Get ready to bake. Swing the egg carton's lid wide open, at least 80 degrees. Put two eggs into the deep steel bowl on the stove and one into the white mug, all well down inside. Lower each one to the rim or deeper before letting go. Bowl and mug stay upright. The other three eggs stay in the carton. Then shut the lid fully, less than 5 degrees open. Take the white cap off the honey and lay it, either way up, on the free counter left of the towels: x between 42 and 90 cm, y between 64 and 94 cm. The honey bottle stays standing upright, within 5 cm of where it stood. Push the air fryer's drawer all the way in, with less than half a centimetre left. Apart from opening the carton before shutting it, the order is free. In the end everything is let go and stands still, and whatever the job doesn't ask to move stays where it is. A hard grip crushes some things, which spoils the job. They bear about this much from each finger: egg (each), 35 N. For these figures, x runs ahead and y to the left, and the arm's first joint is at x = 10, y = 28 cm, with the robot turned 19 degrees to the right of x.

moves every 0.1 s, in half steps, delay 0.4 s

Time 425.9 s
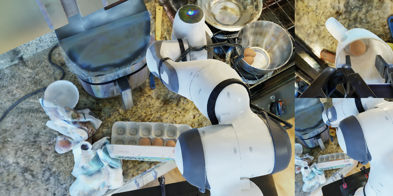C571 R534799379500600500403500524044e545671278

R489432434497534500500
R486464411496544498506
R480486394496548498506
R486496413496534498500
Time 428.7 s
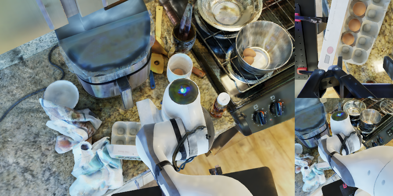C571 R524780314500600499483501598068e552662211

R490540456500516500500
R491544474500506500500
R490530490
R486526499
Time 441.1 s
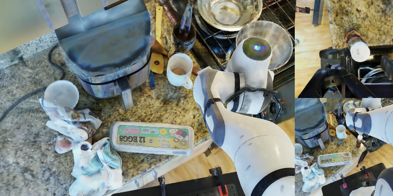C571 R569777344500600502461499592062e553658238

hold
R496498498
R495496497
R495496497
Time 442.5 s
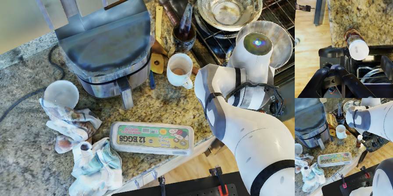C571 R569778345500600500459500591062e553659240

hold
hold
hold
hold
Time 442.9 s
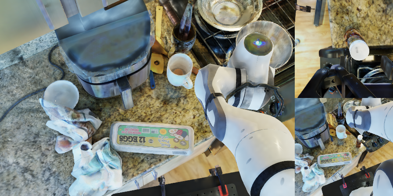C571 R569778345500600500459500591062e553659240

hold
R503506503
R503512503
R501518504
R502522506
R502526509
R502528512
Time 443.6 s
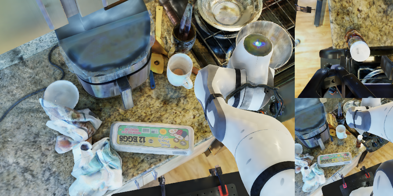C571 R569778344500600499459500591062e553659240

R503530513
R504532515
R504530515
R504530515
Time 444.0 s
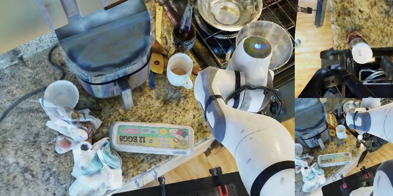C571 R569780343500600499460501591062e553659240

R503530513
R503530513
R503532513
R503532513
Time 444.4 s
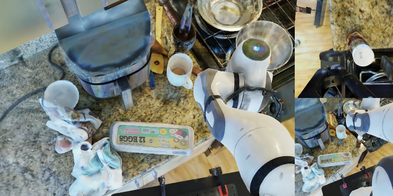C571 R569783343500600499460501592062e553659242

R503532513
R503532513
R503532513
R503530513
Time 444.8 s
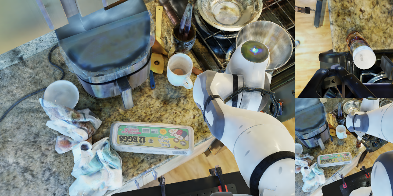C571 R569786344500600499460501592062e553659244

R503524513
R503518513
R503514513
R503512513
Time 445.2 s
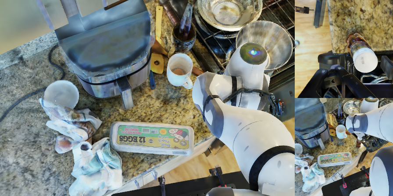C571 R569789344500600499460501592062e553659246

R503510510
R502508509
R502504506
R501500504
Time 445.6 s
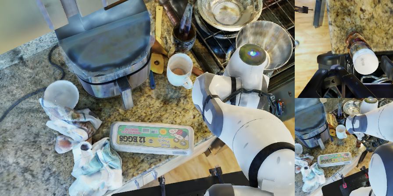C571 R569790344500600500460500592062e554659247

R501496504
R501496504
R500496503
hold
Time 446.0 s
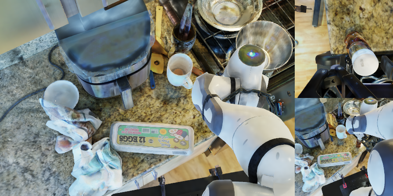C571 R569792345500600500460500592062e554660248

hold
hold
hold
R500500497497500500468
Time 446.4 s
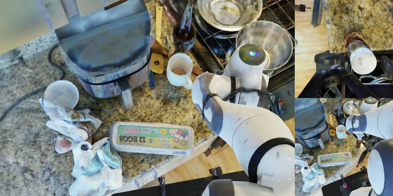C571 R569791346500600501460500591062e554660249

R500500497497500500468
R500500497498500501472
R500500497498500501482
R500500497498500501489
R500498497499500498489
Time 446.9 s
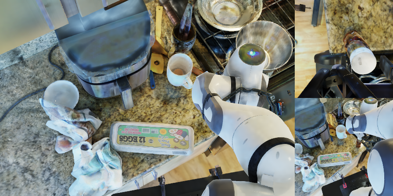C571 R569791346500600500460500591053e554660249

R499504498499498498489
R499512498500496500490
R500512497500456500490
R500510497500416500490
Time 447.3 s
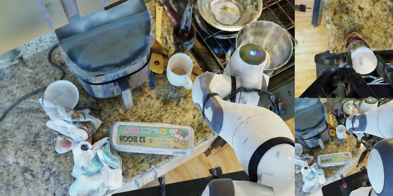C571 R569791346500600500460500591041e554660249

R500510497500388500490
R500510497500376500490
R500510497499370498490
R500510497499368498490
R500510497499366498490
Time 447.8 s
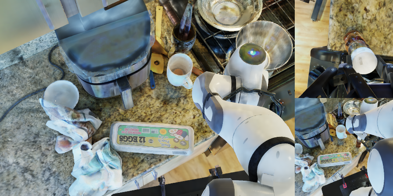C571 R569791345499600500432500573041e554660249

R500510497499366498490
R502510496500364497490
R502510496500364497490
R503510497500364497490
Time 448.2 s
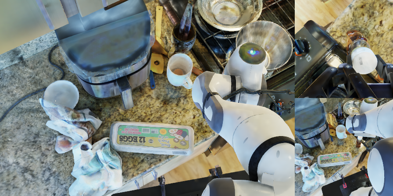C571 R569791346499600500403499523041e554660249

R503512497500364497490
R505506496500404497490
R505502496500444497490
R503488495500474497490
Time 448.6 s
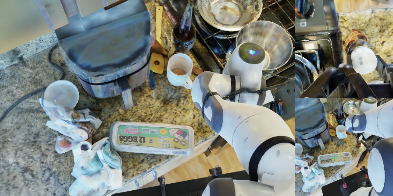C571 R569791346499600500411499455041e554660249

R503472495500488497490
R503446495500494497490
R505420496
R506428495
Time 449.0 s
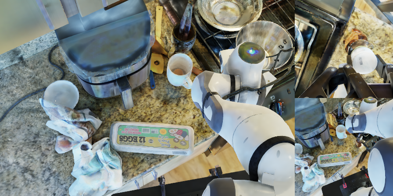C571 R569791346499600499441499420041e554660249

R506448495505498496490
R506472492503498495490
R506488492
R508494494
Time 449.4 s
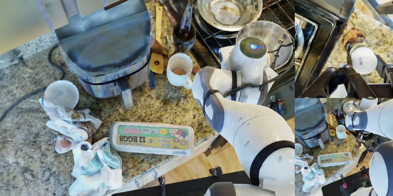C571 R568786346498600498443497418041e554659247

R506494495
R503494495
R503494495
R501496494
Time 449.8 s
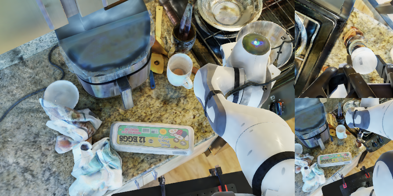C571 R568781346498600498444498417041e554659243

R499498496
hold
hold
hold
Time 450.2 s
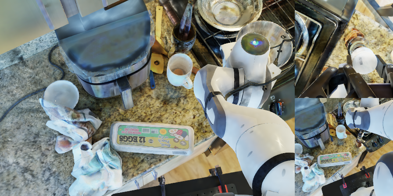C571 R569781346500600499445499417041e554659243

hold
R500502503
R500502503
R500502503
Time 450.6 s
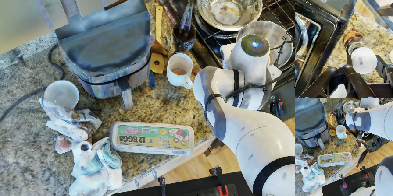C571 R569780345500600499444499417041e554659242

R500502503
R500502503
R500502503
R500502503
hold
R474498488
R447492474
R426488460
R435484463
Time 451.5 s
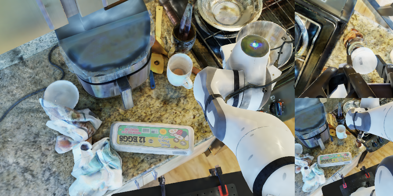C571 R569781345500600499444500417041e554659241

R434484458
R432484455501498502490
R422486453
R437488461
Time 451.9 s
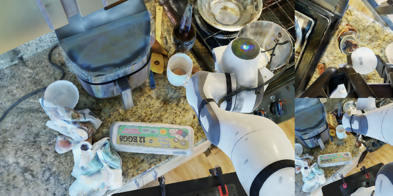C571 R562781343500600499444499417041e553659239

R431492464498496501490
R425496466497494503490
R414500465497494503490
R429500470498496504490
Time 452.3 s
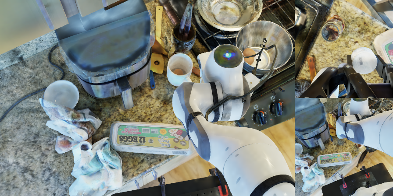C571 R552780338501600500445501416041e553658233

R425500471498496504490
R420500472498494504490
R409502471498494504490
R427502477498494504490
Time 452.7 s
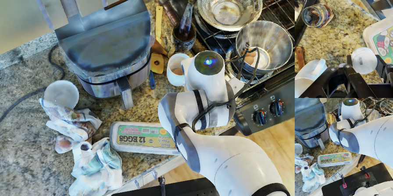C571 R541780334502600500448501415041e552659229

R424502477499494506490
R421504480499494506490
R410506476499494506490
R425504481498496504490
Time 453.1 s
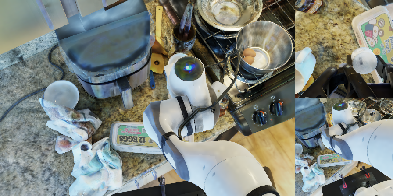C571 R529781331502600500452501412041e551659228

R422506481498496504490
R418508482498494504490
R407512481498494504490
R423510485495496504490
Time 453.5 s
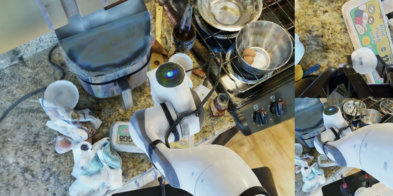C571 R517781327502600501456501410041e551659228

R419510486495494504490
R413510489495494504490
R399510487495494504490
R414508490495496504490
